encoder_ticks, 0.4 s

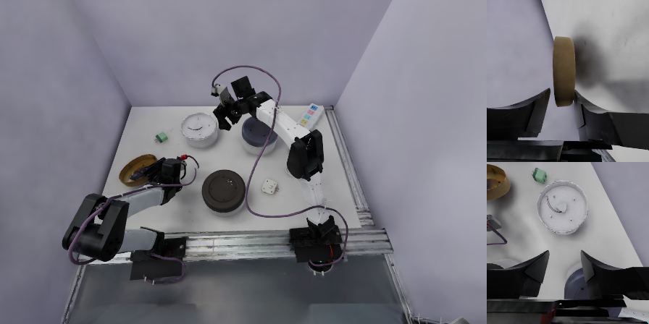R joints 30 129 124 -40 -23 -20, 478 29 178, 38 67 -64, 87 -50 0, 70. L joints -19 79 23 12 -51 54, 292 361 83, 69 58 -44, -34 -29 -90, 52. Camera -135 6 857, 51 -5 -86, -8 -100 2
2386,3516,3462,1598,1783,1815,70,1832,2946,2312,2179,1472,2659,52

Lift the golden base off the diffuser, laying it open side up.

2385,3518,3463,1591,1782,1813,69,1828,2970,2307,2168,1494,2632,79
